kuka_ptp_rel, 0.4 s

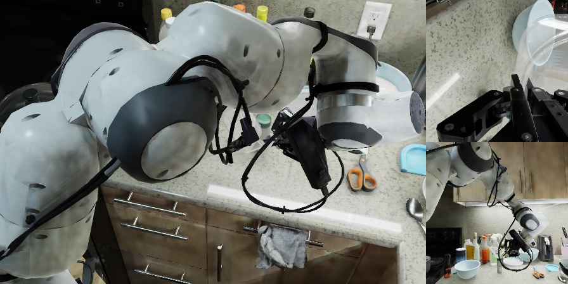R joints -4 21 -11 -108 49 100 -37, 564 35 183, -11 73 -67, 3 68 73, 7. Camera -2 -335 899, 49 47 -74, 70 -72 0

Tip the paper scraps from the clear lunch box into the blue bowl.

PTP_REL {A1 0.91, A2 -0.17, A3 0.43, A4 -4.77, A5 -1.90, A6 23.35, A7 -18.01}
GRIP(0.0)
